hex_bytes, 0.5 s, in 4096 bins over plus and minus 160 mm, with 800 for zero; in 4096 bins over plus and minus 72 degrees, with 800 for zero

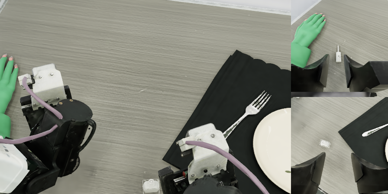R 74 616 274, -30 48 83, 93 -3 36, 59. L -191 646 449, -33 25 91, 94 1 33, 31. Camera 717, 0 81 59, 100 0 0

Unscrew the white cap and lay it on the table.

8038017FB8048037FA55287B8087DA7FF8058019FF
